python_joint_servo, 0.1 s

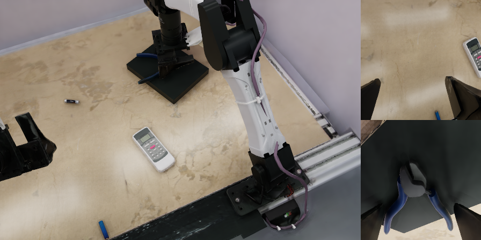R joints 10 136 117 -74 2 110, 456 -221 41, -6 -1 -100, -97 24 5, 94. L joints -34 52 45 -33 -8 -22, 231 160 183, 70 -30 -65, -22 -95 20, 95. Camera -133 -23 731, 48 -20 -86, -41 -91 -1
right.servo_j([0.172, 2.376, 2.050, -1.286, 0.031, 1.928])
right.gripper.move(0.094)
left.servo_j([-0.590, 0.908, 0.791, -0.571, -0.139, -0.389])
left.gripper.move(0.095)

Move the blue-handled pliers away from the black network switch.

right.servo_j([0.172, 2.327, 1.975, -1.216, 0.034, 1.928])
